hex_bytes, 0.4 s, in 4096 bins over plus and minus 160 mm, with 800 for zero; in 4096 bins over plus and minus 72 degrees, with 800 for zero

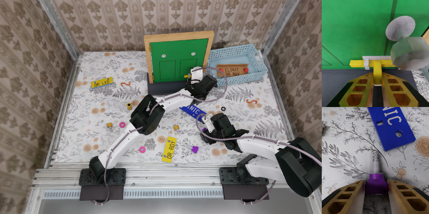R 193 937 390, -31 82 48, 84 0 54, 33. L 144 887 666, -5 48 87, 100 0 6, 12. Camera 950, -3 87 49, 100 3 0

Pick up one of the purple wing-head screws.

800800800800800800FFF74A7CB6DC744818867FFF
